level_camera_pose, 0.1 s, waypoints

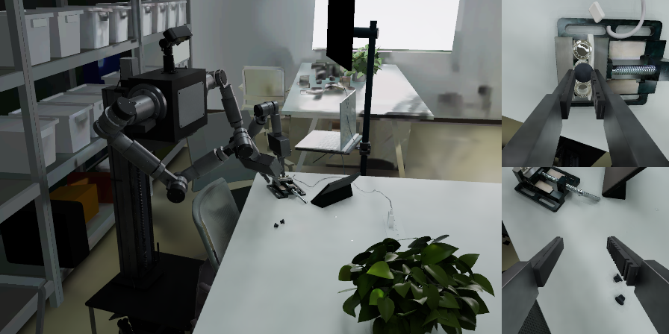R 87 721 1803, 40 77 49, 77 1 -64, 44. L 144 793 2103, 14 99 -1, 31 -5 -95, 16. Camera 870, 0 34 94, 100 0 0
R522680701540577549577501436044 L536698776514599499531495405016

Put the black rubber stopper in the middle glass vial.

L536699776514599500531495405000
